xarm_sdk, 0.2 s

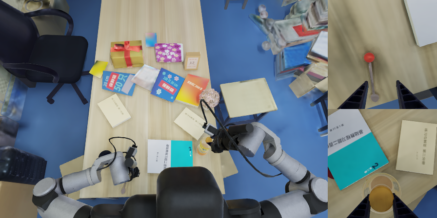R 338 -195 251, 26 42 -87, 85 -53 0, 29. L 227 203 115, 12 -5 -99, -34 -94 1, 39. Camera 63 29 1275, 40 -1 -92, -4 -100 -1
right.set_servo_cartesian([338.3, -194.9, 251.3, -179.8, -29.7, 58.2])
right.set_gripper_position(240)
left.set_servo_cartesian([226.6, 202.9, 114.8, 179.6, -7.7, -20.1])
left.set_gripper_position(319)

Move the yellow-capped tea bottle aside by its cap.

right.set_servo_cartesian([338.9, -217.6, 247.3, -179.9, -29.8, 57.7])
right.set_gripper_position(0)
left.set_servo_cartesian([226.6, 202.8, 114.7, 179.5, -7.8, -20.2])
left.set_gripper_position(329)
